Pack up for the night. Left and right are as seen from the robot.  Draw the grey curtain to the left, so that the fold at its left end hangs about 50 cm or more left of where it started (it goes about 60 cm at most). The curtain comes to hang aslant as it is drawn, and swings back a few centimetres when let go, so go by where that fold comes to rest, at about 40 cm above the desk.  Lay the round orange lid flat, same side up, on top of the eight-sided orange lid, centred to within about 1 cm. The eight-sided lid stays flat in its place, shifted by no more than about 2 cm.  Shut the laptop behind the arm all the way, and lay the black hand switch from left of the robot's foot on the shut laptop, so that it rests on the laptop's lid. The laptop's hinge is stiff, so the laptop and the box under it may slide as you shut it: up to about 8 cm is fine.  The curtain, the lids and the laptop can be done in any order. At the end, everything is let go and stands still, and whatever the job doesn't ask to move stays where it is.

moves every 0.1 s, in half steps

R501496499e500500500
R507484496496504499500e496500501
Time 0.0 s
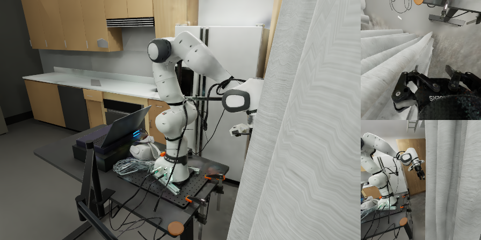C522 R577625420504597474535523591088e490519508

R518466490491508497500e494500503
R530440484486514494500e489502506
R541416481482520490500e483502506
R545392480476524488500e476504510
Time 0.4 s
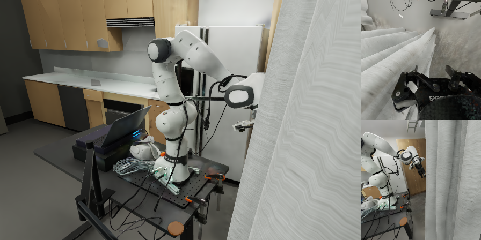C522 R582618417507594468541527587088e489519508

R546372481473530485500e472504512
R544354481470534482500e466506512
R542340483467538476500e463506512
R541326484467540471500e463508509
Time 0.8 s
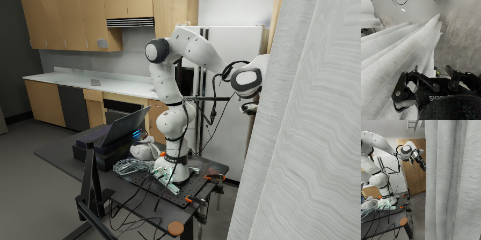C522 R591597414511587452558534575088e486520510

R538318487467542465500e463508509
R532310490466544461500e465508505
R527308493467544456500e465508502
R520310497470542454500e466508500
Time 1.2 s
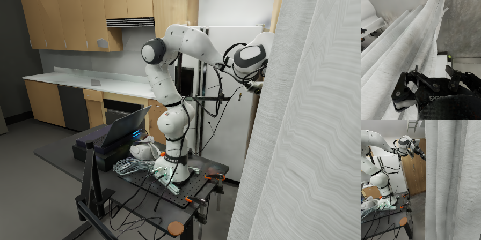C522 R597569412517574435578530555088e480521511

R511314500471540452500e469508497
R504324501474536452500e470508496
R497338503477534452500e474506495
R493358504481530456500e477506495
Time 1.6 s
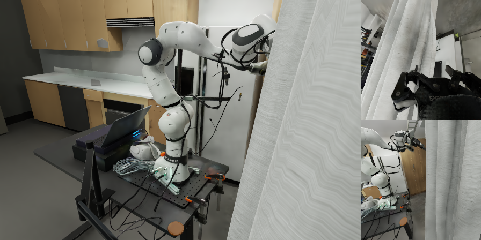C522 R599542413522559423592514537088e476522511

R490380504484526462500e482504493
R490406504488520469500e486504492
R492438503491514480500e491502492
R493466499496510490500e496500493
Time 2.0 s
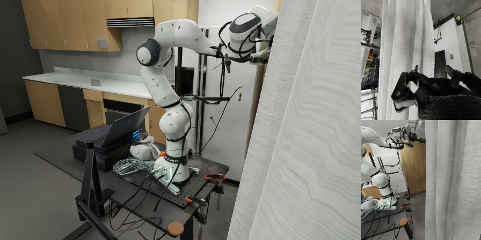C522 R599528414525551417596501529088e474522511

R494486497499506496500
R496494496
R496498496
R496498496
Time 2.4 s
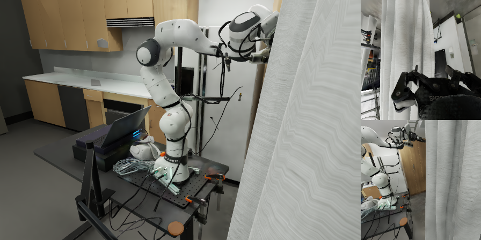C522 R598527414524550417596500528088e474522511

R496498496
R497498497
hold
hold
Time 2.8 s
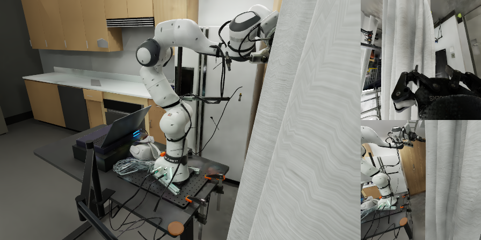C522 R598527414523550417596500527088e473522510

hold
hold
hold
R506502489500500500483
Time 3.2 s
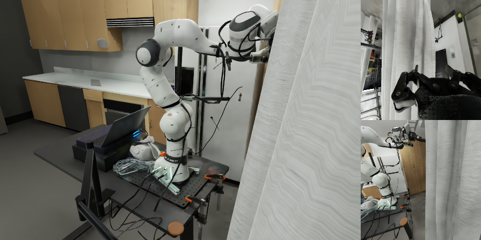C522 R598527413523550417596500527087e474522510

R510502479500500500483
R518504459500500500485
R526506445500500500494
R535506430
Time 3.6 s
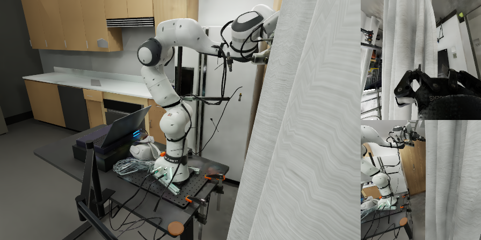C522 R598528408522551417597500525071e476521508

R542506420
R542506420
R542504420
R535500433
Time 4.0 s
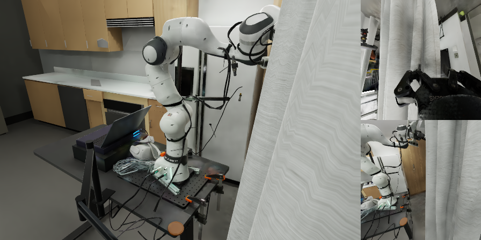C522 R603530397521551417597499524071e483520504

R528496446496494501500
R519492466496494501500
R511492480496494501500
R506490489496494501500
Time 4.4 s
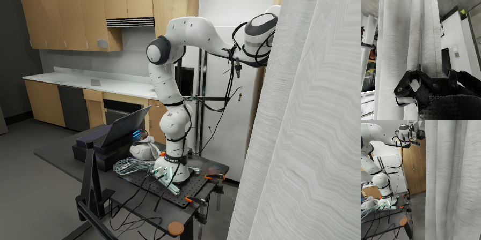C522 R606531393521551416597499524071e487519502

R503492491497494503500
R501492493499494501500
R501494493499494501500
R501496493
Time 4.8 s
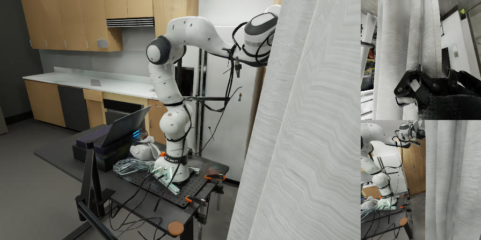C522 R606529392522550416597500526071e488519502

R500500494
hold
R503504503
R503506506
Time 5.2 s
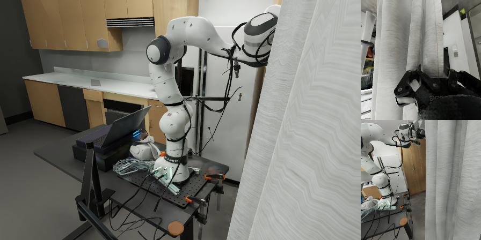C522 R606529391523549416596501527071e488519502

R503504506
R501504504
R500502503
hold
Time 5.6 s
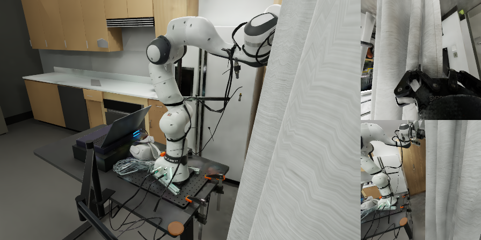C522 R606530392523550417596500527071e488519502

hold
hold
R499500501500500500460
R499500501500500500460
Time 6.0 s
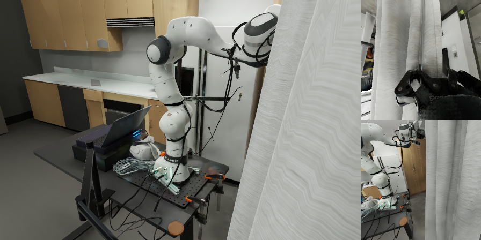C522 R606530392523550417596500527059e488519502

R499500501500500500460
R499500501500500500460
R500502503500500500460
R500502503501502499460
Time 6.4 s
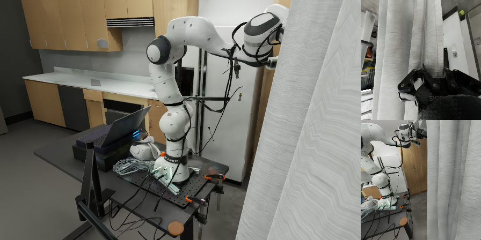C522 R606529392524550417596501528046e488519502

R499504501501502499460
R499504501501502499460
R499504501501502499460
R499504501
R499504501
R499504501
R499504501
R499504501
R499504501
R499504501
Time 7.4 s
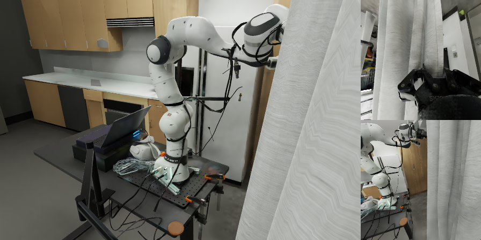C522 R606529392523550417596501527046e488519502

hold
R509506520
R517506539500498500490
R539512580497494500490
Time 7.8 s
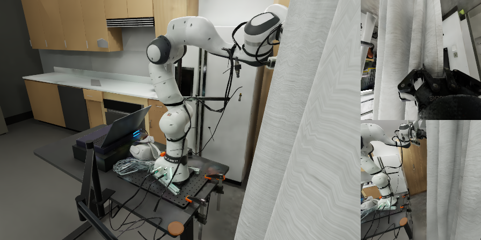C522 R607529394523550416596500527046e488519503

R555516613496490501490
R568524645494486503490
R571530659493484504490
R569536663494484506490
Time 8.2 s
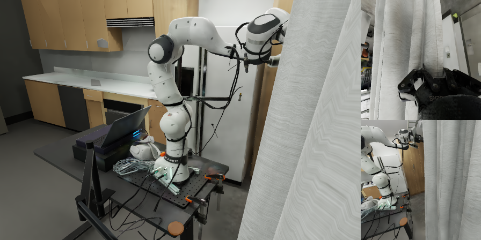C522 R618530415528549417595500532046e487519505

R567542661494486506490
R567544658494486506490
R569546655494486506490
R572546652493486504490
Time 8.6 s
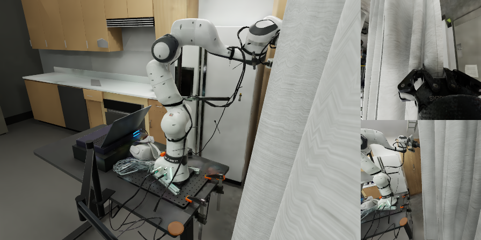C522 R628534440533548419592503539046e488519508

R576546651493486504490
R582546651493486504490
R586544649494486503490
R591542648494486503490
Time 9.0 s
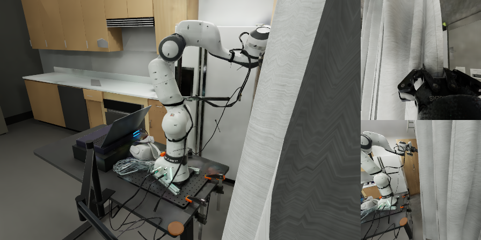C522 R637542464537547420589507545046e493519509

R596538648494486503490
R599538648496484501490
R603538649496484501490
R603540649496484501490
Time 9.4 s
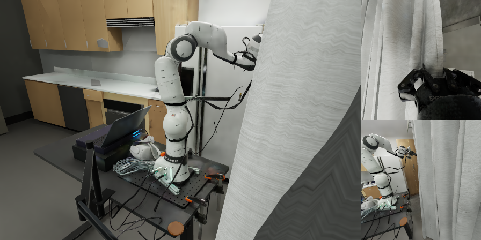C522 R647549488542546421586509551046e503519509

R605542650494484503490
R605544650494486503490
R608546650494486503490
R605544642494486503490
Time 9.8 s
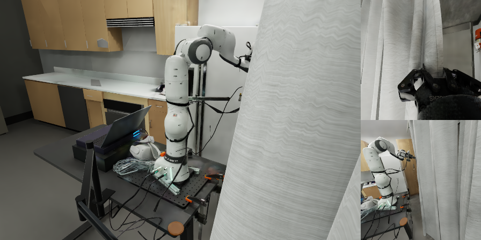C522 R657558511546545423582512556046e518521510

R603542635496486501490
R590530608496488501490
R579520583496490501490
R560504547497492500490
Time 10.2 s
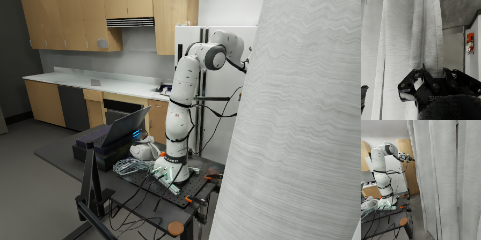C522 R666565528549544425579513560046e532526513

R545492522
R534484505
R528482500
R524482501
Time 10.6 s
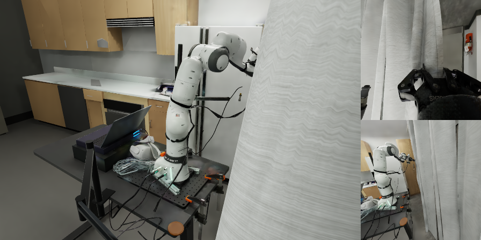C522 R668566529550544425579513560046e535528514

R521484501
R517486500
R511490497
R506492497
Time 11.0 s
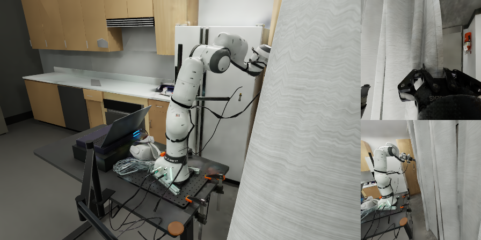C522 R671565530551544426578512561046e537529514

R501496496
R499496496
R499498496
R497498494
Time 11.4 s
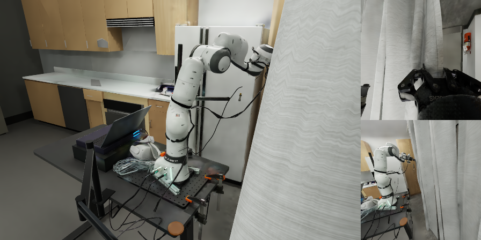C522 R671564530551544426578513561046e537529514

R497498494
R497498494
R499498496
R499498496
R497498497
R496498496
R496498496
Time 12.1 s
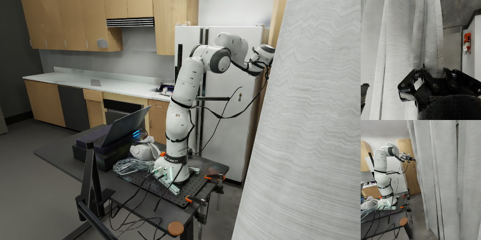C522 R671564530551544426578514562046e537529514

R496498496
R496498496
R494498497
R494498497
R496498499
hold
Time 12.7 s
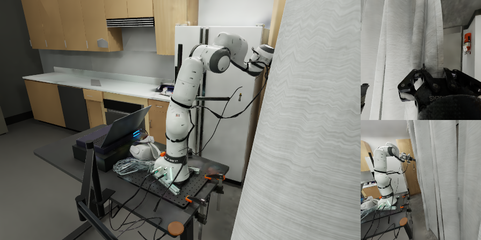C522 R671564529551544426578514562046e536528514

hold
hold
R500500500500502500530
R501500499500502500530
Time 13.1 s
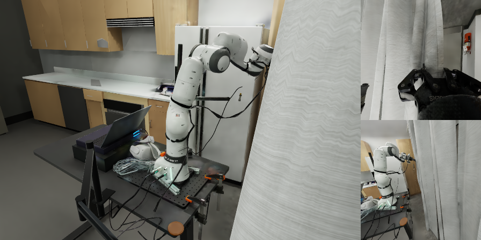C522 R671564529551543426578514562049e536528514

R500500500500502500530
R500504503501502501522
R499510507501500501513
R500512508503500503505
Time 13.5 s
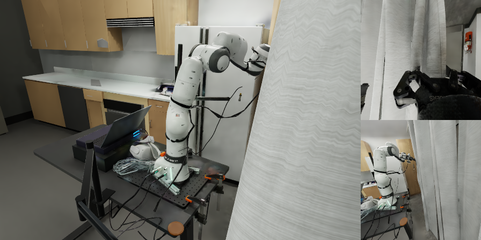C522 R671563528551543425578514561075e536528513

R500512508
R500510508
R500510508
R500510508
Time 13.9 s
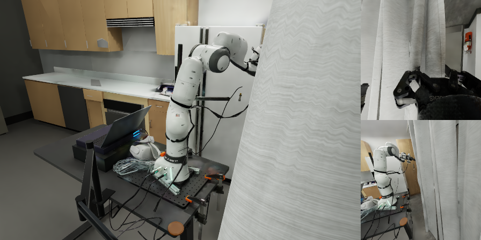C522 R671563529551543425578514561075e536528513

R500508506
R499506504
hold
hold
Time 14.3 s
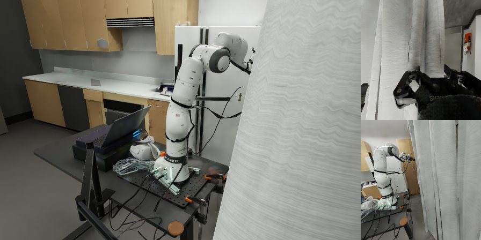C522 R671564529551544426578514562075e536528514

hold
R487498521508498500500
R475498540514496500500
R448496575525490503500
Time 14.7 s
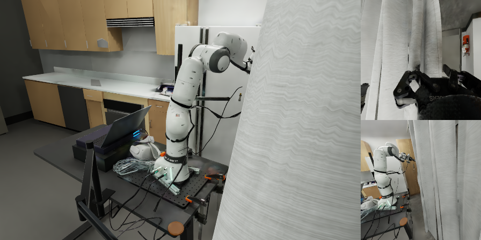C522 R669566533550548428577513563075e535528514

R427492600535484504500
R396494577541478509500
R370496541541474512500
R351504463533474518500
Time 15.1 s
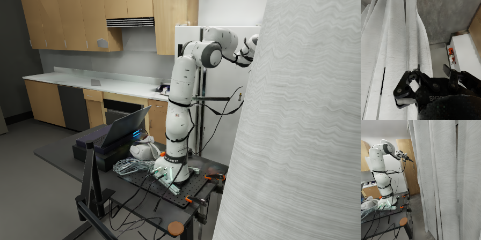C522 R655566549552568448569503572075e523523513

R342510398526476522500
R336518356520478522500
R334524340520478522500
R334530340520480520500
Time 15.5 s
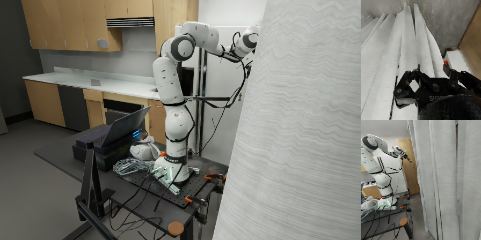C522 R634568533544582463560504580075e495519510

R334534346520482520500
R340536352521486518500
R347536356520490517500
R354538354519496515500
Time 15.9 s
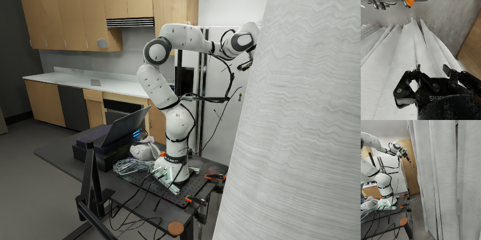C522 R613571510535590475555502584075e472523504

R360538351517502514500
R370536350516510513500
R377536348514514511500
R383532346511522508500
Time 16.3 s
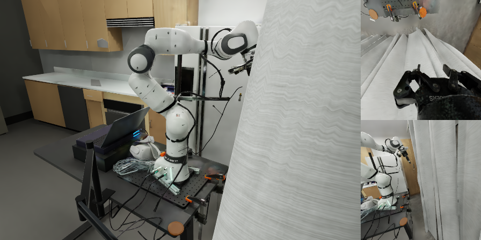C522 R595575487526595481559500581075e458529499

R387530338509526506500
R382528334504532504500
R380526331501534504500
R373522336500538506500
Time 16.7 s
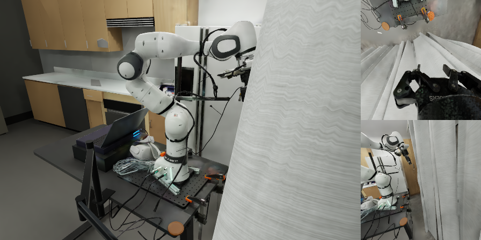C522 R579578464519597484571498571075e450534502

R367520341499540504500
R360516349499544504500
R356514353499548504500
R349512360499550504500
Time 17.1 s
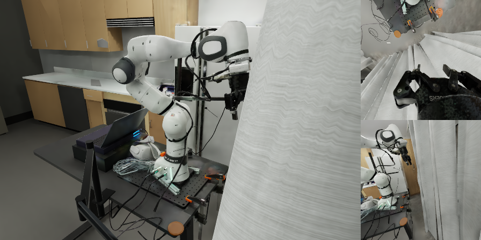C522 R560580442513598483585498553075e446538507

R343510366497552503500
R340506369497556503500
R339500370497558503500
R346498377497558503500
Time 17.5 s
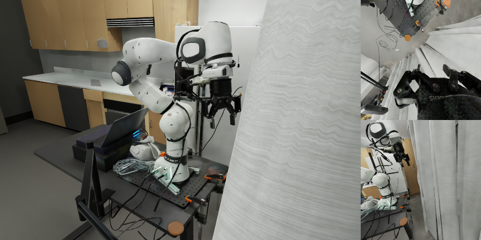C522 R537581423508598482595498531075e445540514

R352496383499556504500
R379498401497548506500
R402498418499540507500
R437500444497530509500
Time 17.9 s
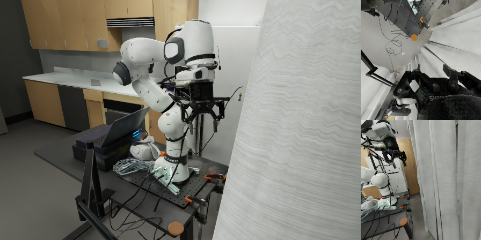C522 R520581411506598482599496512075e446539517

R463500464497520509500
R477500475496514507500
R480500480496512507500
R480498483496510507500
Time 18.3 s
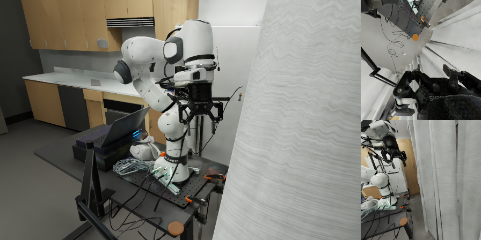C522 R519581409504598482600498508075e447538517

R480498483494510506500
R484498487496508504500
R489500492497506503500
R494500494
